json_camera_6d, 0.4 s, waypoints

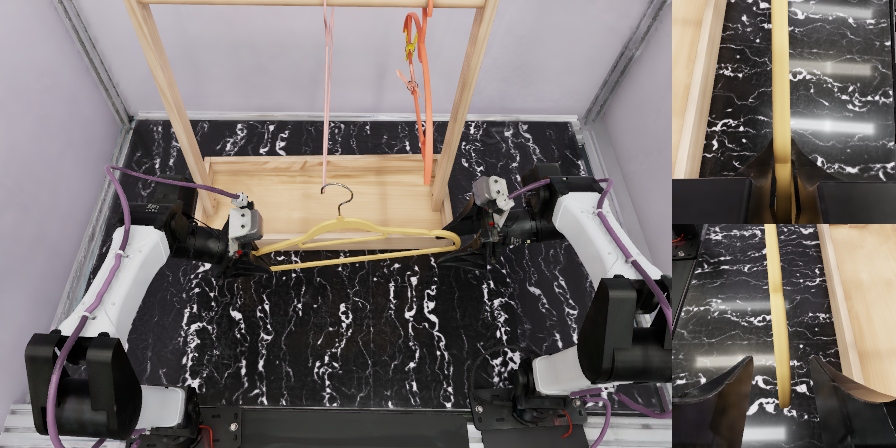R 185 38 875, -97 12 20, 1 -84 55, 47. L -122 74 881, 89 19 42, 8 82 -56, 6. Camera 960, -1 -53 -85
{"right": {"position": [0.185, 0.038, 0.875], "rotation": [-0.228, -0.533, -0.815, 0.010, -0.838, 0.545], "gripper": 0.047}, "left": {"position": [-0.122, 0.074, 0.881], "rotation": [0.451, -0.532, -0.716, 0.083, 0.824, -0.560], "gripper": 0.006}}

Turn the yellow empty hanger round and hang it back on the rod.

{"right": {"position": [0.166, 0.041, 0.879], "rotation": [-0.229, -0.550, -0.803, -0.072, -0.813, 0.578], "gripper": 0.030}, "left": {"position": [-0.122, 0.074, 0.881], "rotation": [0.452, -0.534, -0.714, 0.084, 0.823, -0.562], "gripper": 0.000}}
